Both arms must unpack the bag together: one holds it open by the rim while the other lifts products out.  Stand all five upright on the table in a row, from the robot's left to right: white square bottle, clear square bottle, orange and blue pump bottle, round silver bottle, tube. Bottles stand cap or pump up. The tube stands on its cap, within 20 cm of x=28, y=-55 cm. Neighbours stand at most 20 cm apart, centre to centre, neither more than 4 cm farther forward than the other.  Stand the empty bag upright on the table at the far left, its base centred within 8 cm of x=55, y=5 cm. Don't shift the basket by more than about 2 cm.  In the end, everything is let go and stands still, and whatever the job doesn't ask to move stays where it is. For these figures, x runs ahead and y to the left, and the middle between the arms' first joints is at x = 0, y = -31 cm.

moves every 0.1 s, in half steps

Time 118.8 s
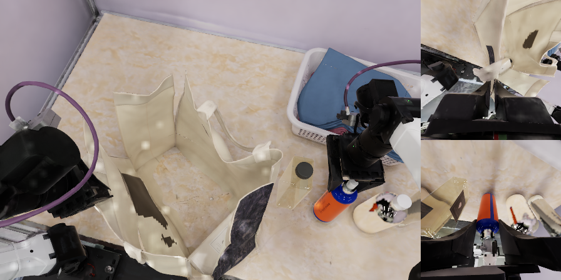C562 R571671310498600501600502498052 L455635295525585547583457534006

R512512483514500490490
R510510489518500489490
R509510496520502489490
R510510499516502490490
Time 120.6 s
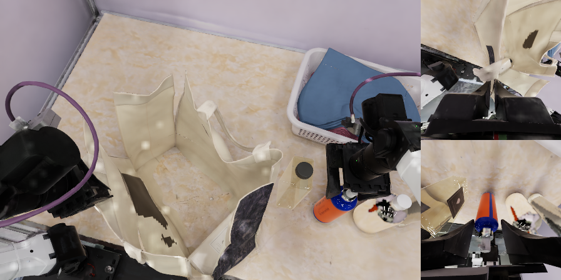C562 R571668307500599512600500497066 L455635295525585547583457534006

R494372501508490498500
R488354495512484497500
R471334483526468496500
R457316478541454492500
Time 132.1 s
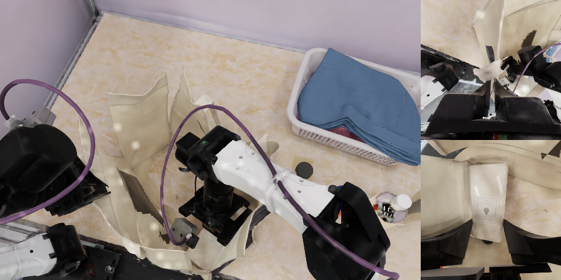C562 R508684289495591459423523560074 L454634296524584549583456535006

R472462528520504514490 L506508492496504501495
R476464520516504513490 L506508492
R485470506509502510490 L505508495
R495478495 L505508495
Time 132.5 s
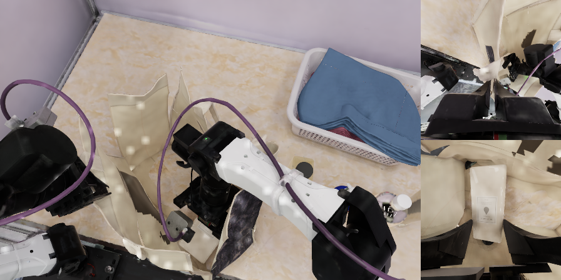C562 R504680293489594468423512562074 L455634296524584548583456535006

R503488487 L503508495
R505498488 L503508495
R507502488493500498490 L503508495
R508502490495500497490 L503508495
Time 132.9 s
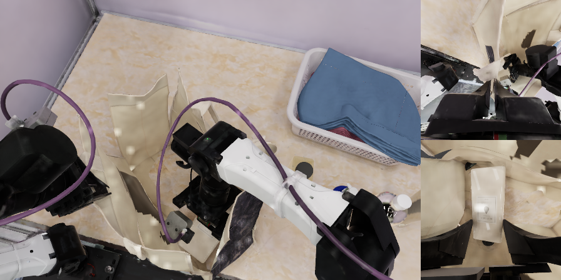C562 R504679293488594469423511563074 L455634296524584548583456535006

R508502490495500497490 L503508495
R506502490 L503508495
R504502493 L503508495
R503502495 L503508495
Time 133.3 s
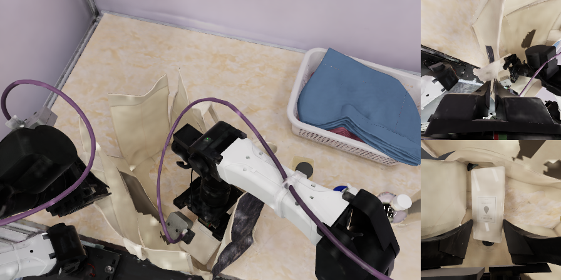C562 R504679292489594468423512562074 L455634296524584548583456535006

R503502495 L503508495
R501504498 L503508495
L501508498
L501508498
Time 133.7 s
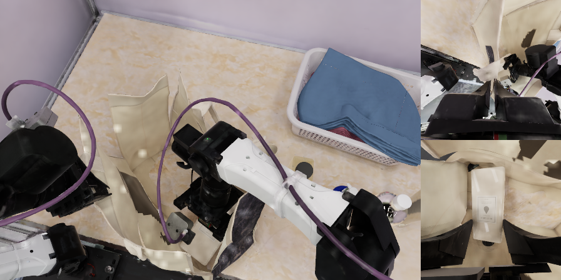C562 R505679292489594467423513562074 L455634296525584548583456534006

L501506498
L501506498
L501506498
L501506498
R502516500 L501506498
R502528501 L501506498
R503540505 L501506498
R501550512 L501508498
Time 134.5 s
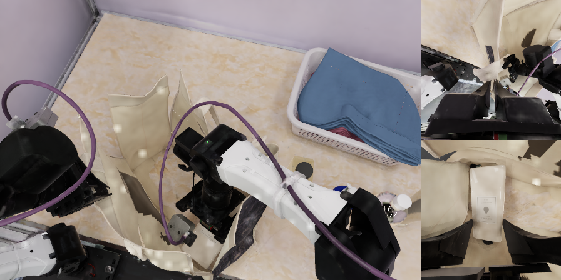C562 R505681291489593466423514563059 L455634295525584548583456534006

R496552516 L501506498
R507556511500500498460 L498506500
R511564510498498492463 L498506500
R516570506495498489472 L498506500
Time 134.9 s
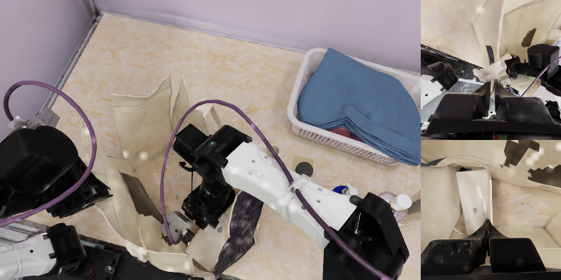C562 R502680293481593470423504563000 L455634295526585547583456534006

R500500500500500500500 L499506502
R500500500 L499506502
L499506502
R501504504 L499506502
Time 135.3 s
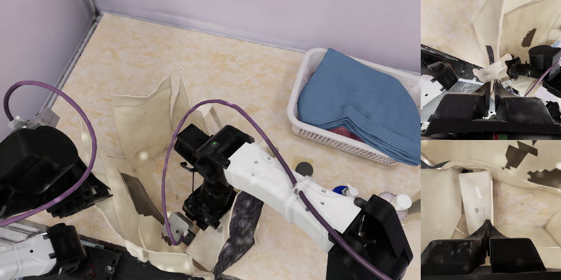C562 R502678292479593470423503563000 L455634295526585547583456534006

R501512504 L499506502
R501518506 L499506502
R501518506 L499506502
R501518506 L499506502
R501518506 L499506502
R501516506 L499506502
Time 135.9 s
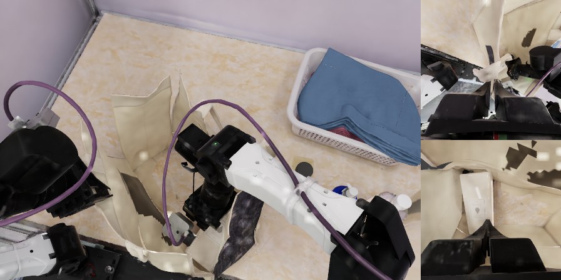C562 R502678292479593470423504563000 L455634295526585547583456534006

R500516506 L499506502
R500514508 L499506502
R500514508 L499506502
R500512506 L499506502
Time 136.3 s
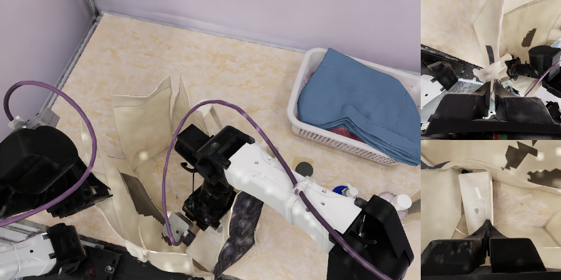C562 R502679292479593470423504564000 L455634295526585547583456534006

R501508504 L499506502
R503504503 L499506502
L499506502
L499506502
R506496500500498498540 L499506502
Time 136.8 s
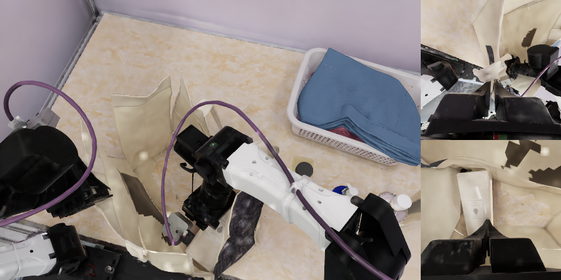C562 R502680292480593470423504564003 L455634295526585547583456534006

R512494497500498498540 L499506502
R516490496500498498540 L499506502
R517490494498496499540 L499506502
R521488493498496499540 L499506502
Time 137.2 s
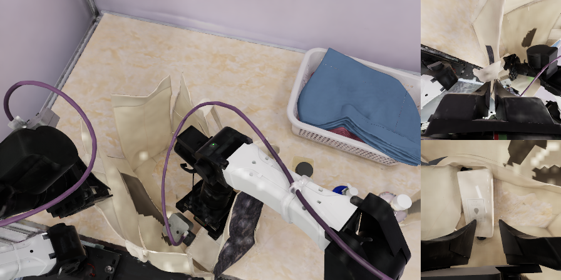C562 R502680292481594470423505563077 L455634295526585547583456534006

R523484492498496499531 L499506502
R528484489498494499510 L499506502
R531482490498494499500 L499506502
R531480490500492500500 L499506502
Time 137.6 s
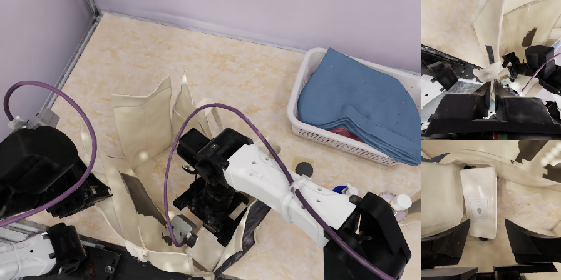C562 R505682291484593468423508563086 L455634295526585547583456534006

R531474492500492502500 L499506502
R523472494501492504500 L499506502
R524472496501492504500 L499506502
R524476496500492502500 L499506502
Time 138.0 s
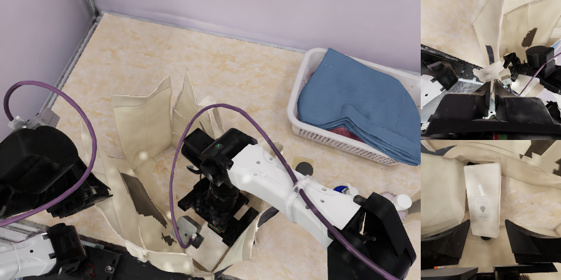C562 R507682291485594468422508562086 L455634295526585547583456534006

R521480495500494502500 L499506502
R519484495 L499506502
R517488496 L499506502
R514490499 L499506502
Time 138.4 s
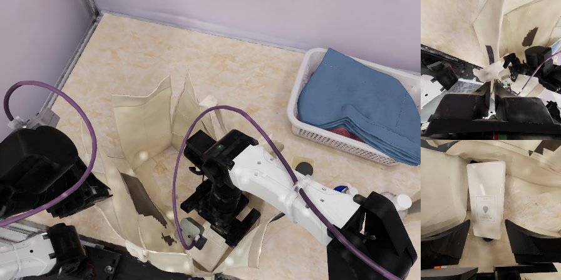C562 R509683290486593467421510561086 L455634295526585547583456534006

R509494504503496503500 L499506502
R506492507503496505500 L499506502
R502494510506496507500 L499506502
R504498509506496509500 L499506502
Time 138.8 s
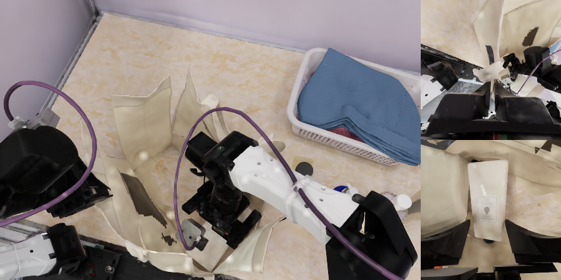C562 R509684290487593466421511561086 L455634295526585547583456534006

R502504510506494509500 L499506502
R503500512506494509500 L499506502
R500498515507494511500 L499506502
R501500514509496512500 L497506503
